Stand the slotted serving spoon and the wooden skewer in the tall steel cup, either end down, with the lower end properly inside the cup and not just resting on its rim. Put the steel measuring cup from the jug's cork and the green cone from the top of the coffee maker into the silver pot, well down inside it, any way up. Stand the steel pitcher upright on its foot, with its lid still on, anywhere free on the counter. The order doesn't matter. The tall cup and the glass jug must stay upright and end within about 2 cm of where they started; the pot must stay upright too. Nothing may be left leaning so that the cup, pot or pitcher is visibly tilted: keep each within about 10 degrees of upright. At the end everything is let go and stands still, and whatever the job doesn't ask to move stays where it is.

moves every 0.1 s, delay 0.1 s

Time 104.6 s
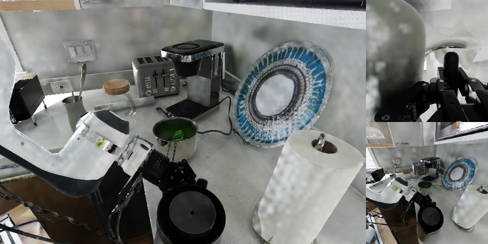C531 R511612338582552475533493594020e383503315

R501505509498495499490
R501503509498495499490
R501500509498495499490
R501499509498495499490
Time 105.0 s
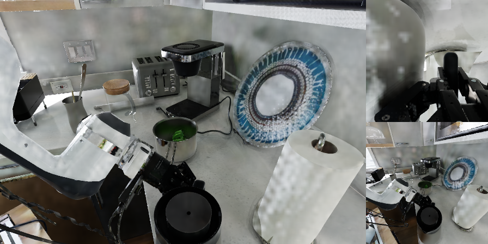C531 R511614338582552475533493594020e384504315

R501499509498495499490
R501499509498495499490
R501499508498496499490
R500499507499497500490
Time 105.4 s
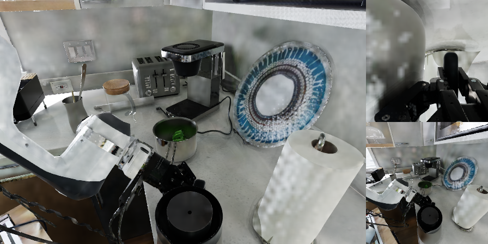C531 R511614339583550477531494595020e385504316

R500499505
R500499502
hold
R501499499
